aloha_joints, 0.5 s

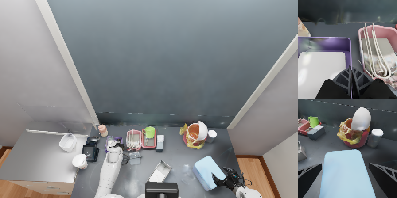R joints 5 49 -30 -121 50 8 34, 265 -411 229, 76 31 -57, 39 -92 1, 89. L joints 88 -66 -84 -98 -39 55 18, 497 287 81, 64 2 -77, 4 -100 1, 2. Camera -61 47 1329, 65 2 -76, 3 -100 1
[1.544, -1.154, -1.471, -1.710, -0.675, 0.952, 0.318, 0.03, 0.091, 0.863, -0.529, -2.114, 0.873, 0.148, 0.586, 0.99]

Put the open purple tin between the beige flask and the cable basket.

[1.422, -1.098, -1.379, -1.592, -0.755, 0.913, 0.340, 0.00, 0.091, 0.863, -0.529, -2.114, 0.873, 0.148, 0.586, 0.99]
